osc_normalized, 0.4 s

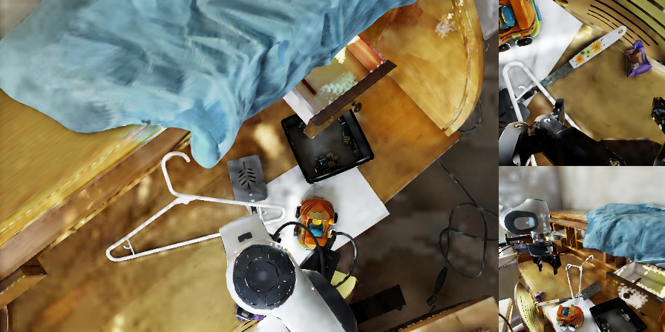R 374 176 177, -2 1 -100, -73 68 2, 81. Camera 401 183 968, 21 -8 -97, -36 -93 0

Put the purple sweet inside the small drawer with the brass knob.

[-0.171, 0.134, -0.203, -0.035, 0.037, 0.043, -1.00]
